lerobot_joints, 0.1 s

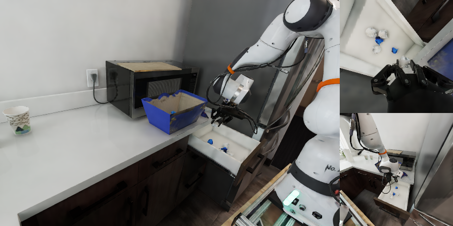R joints -22 24 6 -135 46 173 -19, 516 -174 21, 27 4 -96, 66 72 22, 44. Camera -27 661 496, 70 -57 -43, -58 -80 13
{"j1.pos": -21.6, "j2.pos": 23.7, "j3.pos": 6.1, "j4.pos": -135.4, "j5.pos": 46.1, "j6.pos": 172.8, "j7.pos": -19.0, "grip.pos": 50}

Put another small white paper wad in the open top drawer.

{"j1.pos": -34.8, "j2.pos": 36.5, "j3.pos": 21.6, "j4.pos": -133.4, "j5.pos": 52.0, "j6.pos": 185.4, "j7.pos": -37.0, "grip.pos": 5}
